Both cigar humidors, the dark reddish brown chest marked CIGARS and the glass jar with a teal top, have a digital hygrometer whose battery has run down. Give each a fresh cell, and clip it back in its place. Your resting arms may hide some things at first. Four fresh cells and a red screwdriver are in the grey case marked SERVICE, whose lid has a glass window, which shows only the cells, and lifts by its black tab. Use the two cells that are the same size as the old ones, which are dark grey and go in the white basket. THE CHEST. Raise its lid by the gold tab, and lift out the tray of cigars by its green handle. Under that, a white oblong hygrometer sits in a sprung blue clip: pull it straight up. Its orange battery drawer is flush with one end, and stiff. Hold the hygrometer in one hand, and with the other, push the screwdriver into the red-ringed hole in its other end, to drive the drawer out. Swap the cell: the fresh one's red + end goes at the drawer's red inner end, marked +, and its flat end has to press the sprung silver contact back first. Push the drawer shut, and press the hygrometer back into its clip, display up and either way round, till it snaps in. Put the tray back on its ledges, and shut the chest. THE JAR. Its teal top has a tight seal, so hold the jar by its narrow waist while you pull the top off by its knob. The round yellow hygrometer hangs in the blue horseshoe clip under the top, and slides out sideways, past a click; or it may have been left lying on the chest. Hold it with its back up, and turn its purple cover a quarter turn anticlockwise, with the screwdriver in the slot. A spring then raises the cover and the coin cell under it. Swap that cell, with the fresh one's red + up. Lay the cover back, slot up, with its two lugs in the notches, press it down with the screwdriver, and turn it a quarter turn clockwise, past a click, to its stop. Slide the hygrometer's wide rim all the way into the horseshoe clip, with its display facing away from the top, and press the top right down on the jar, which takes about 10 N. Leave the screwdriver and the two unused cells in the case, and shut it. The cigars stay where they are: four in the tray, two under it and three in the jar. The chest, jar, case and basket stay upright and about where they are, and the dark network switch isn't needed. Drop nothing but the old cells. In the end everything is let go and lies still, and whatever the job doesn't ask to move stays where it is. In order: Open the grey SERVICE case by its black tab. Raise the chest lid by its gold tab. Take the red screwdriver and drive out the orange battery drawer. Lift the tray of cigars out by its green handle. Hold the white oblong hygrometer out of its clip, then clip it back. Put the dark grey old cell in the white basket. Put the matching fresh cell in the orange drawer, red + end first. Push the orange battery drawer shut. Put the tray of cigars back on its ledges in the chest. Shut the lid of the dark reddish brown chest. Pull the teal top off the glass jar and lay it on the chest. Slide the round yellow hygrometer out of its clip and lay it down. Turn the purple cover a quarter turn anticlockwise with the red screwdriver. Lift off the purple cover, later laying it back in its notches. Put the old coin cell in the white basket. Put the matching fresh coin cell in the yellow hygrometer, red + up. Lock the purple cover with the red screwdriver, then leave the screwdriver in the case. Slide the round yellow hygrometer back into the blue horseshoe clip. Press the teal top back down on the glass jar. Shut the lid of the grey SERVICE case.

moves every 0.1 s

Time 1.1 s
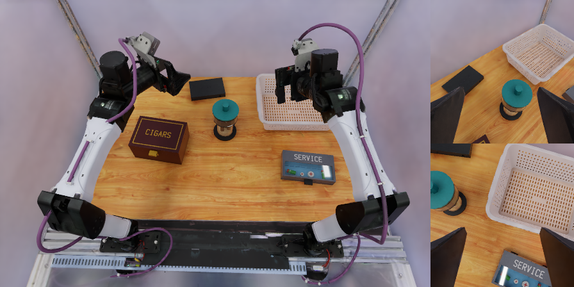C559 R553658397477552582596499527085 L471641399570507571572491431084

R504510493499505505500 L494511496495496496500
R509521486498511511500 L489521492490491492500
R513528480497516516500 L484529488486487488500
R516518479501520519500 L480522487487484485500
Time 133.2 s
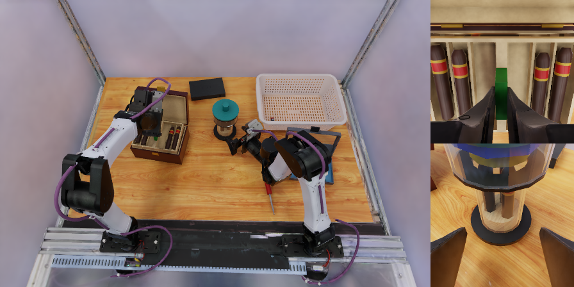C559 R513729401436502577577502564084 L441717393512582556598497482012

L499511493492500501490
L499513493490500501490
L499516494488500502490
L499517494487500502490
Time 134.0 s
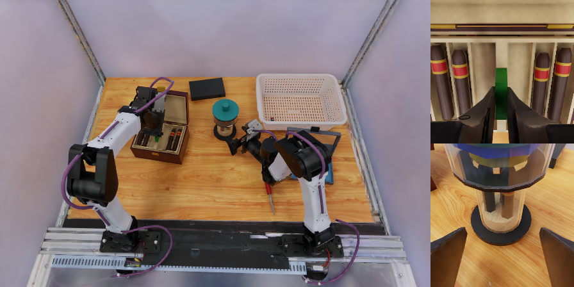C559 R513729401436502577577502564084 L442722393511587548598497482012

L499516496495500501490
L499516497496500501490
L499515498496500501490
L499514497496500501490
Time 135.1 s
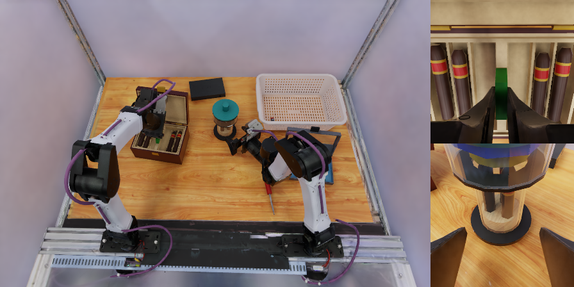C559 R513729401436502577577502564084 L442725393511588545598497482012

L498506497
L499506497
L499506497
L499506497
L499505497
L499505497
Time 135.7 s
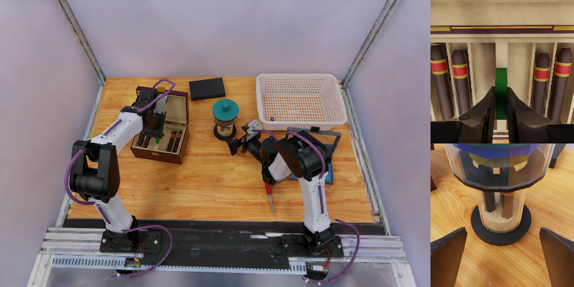C559 R513729401436502577577502564084 L442725394511588546598497482012

L499505497
L499504497498499500519
L499503498499500500519
L499502498499500500517
L500494502
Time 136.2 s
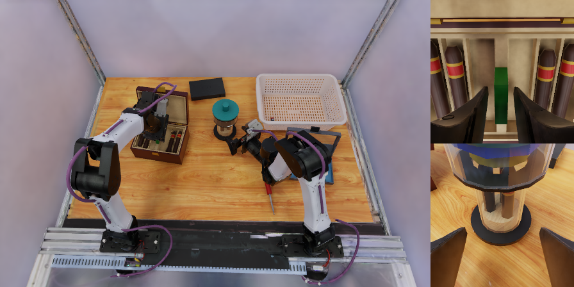C559 R513729401436502577577502564084 L441728392510590542598497482030

L500487506504500499500
L500486506504500499500
L500479506504500499500
L500471506504500499500
L500464507504500499500
L501456508505500499500
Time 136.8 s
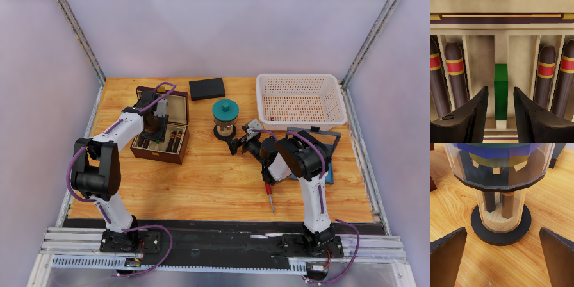C559 R513729401436502577577502564084 L441727391510591541598497482030

L504436518509500499500
L507420525511500498500
L506429522511500498470
L508427522511499498470
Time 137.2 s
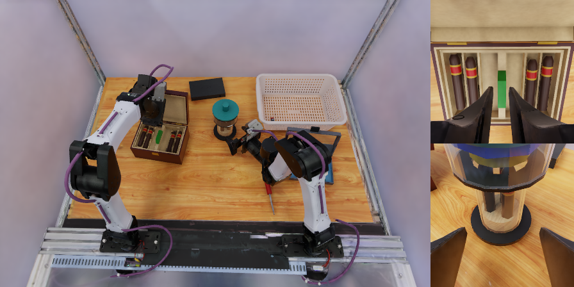C559 R513729401436502577577502564084 L443712399511587549598497482009

L510432517509499499482
L515422524510499499500
L519415532513498498500
L518425535512497498500
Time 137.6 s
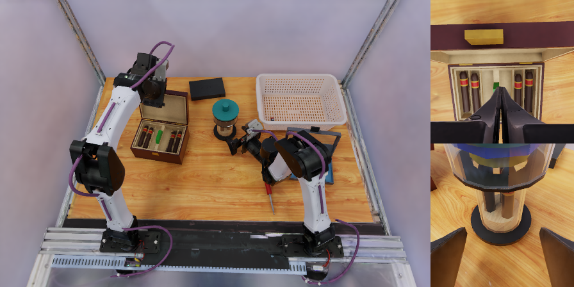C559 R513729401436502577577502564084 L447694408514581556598498479000

L515436537511497498500
L509457538509497498500
L504473538508497498500
L500483531507496499500
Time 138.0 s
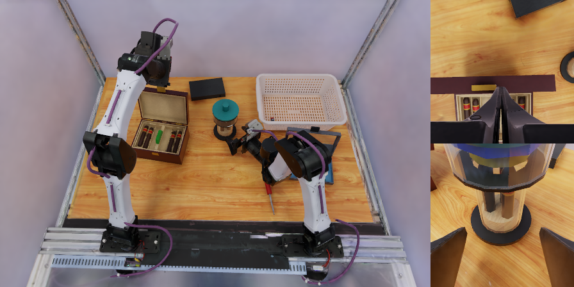C559 R513729401436502577577502564084 L453683424515575564598498479000

L497493530506497499500
L493498531507497499500
L490499531508497498500
L488500529508497498500
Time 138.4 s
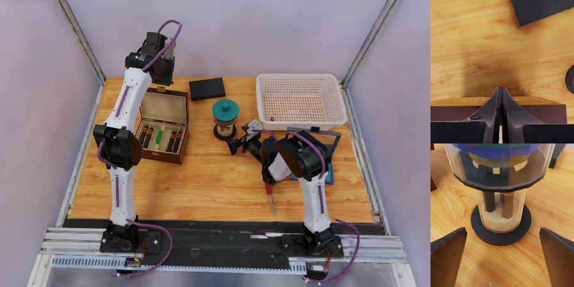C559 R513729401436502577577502564084 L453691431514576563598498481000

L489495526510498498500
L491492522510499498500
L494492518509499498500
L495488513508500499500
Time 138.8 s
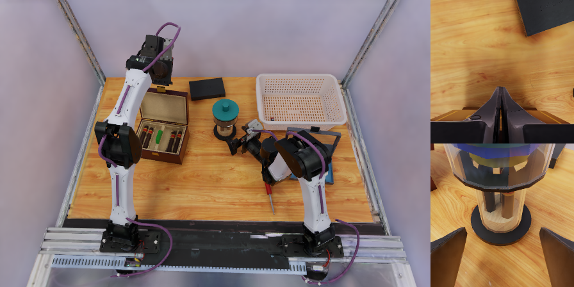C559 R513729401436502577577502564084 L451695436513575565598498482000

L496488511507500499500
L497491509506500499500
L497493508505500499500
L497494507505500499500
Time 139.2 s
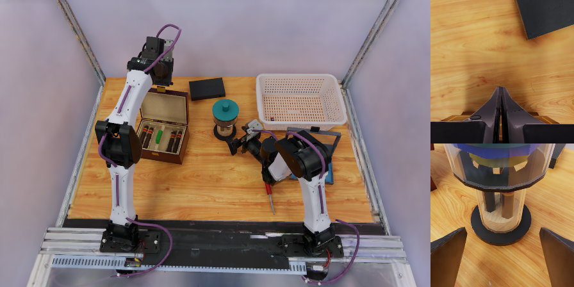C559 R513729401436502577577502564084 L451697437513574566598498482000

L497492508506500499500
L496492508506500499500
L496488506506500499500
L496486503505500499500
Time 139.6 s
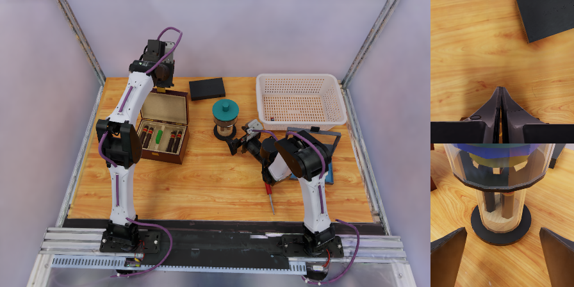C559 R513729401436502577577502564084 L451700439513573567598499482000

L496484502504500499500
L495482501504500499500
L495481500503500499500
L495481500503500499500
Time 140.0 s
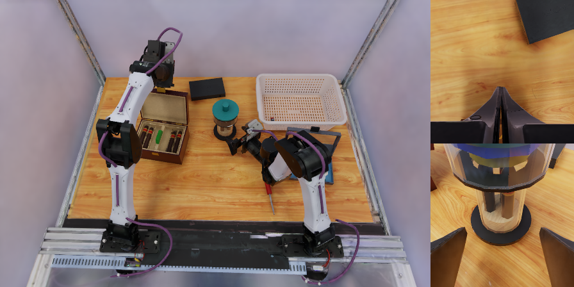C559 R513729401436502577577502564084 L451701439514573567598498482000

L495482500503500499500
L496482500503500499500
L498482500504500499500
L500483500504500499500
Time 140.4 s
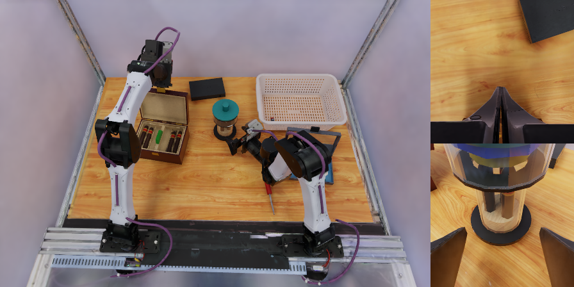C559 R513729401436502577577502564084 L449700439513573567598498482000

L502484500504500499500
L503486500503500499500
L502490501
L502495501
